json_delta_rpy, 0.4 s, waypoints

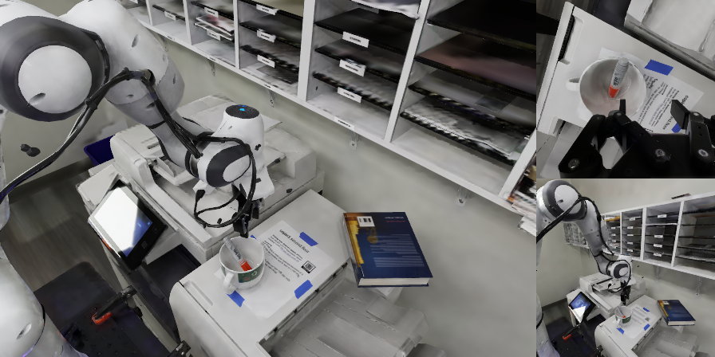R 520 -16 125, 0 0 -100, 94 34 0, 65. Camera 46 -489 864, 57 49 -65, 65 -76 0

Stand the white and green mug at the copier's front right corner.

{"arm": {"position": {"x": 0.0, "y": 2.4, "z": -71.3}, "rotation": {"roll": -0.1, "pitch": -0.4, "yaw": 0.1}, "grip": 0.39}}
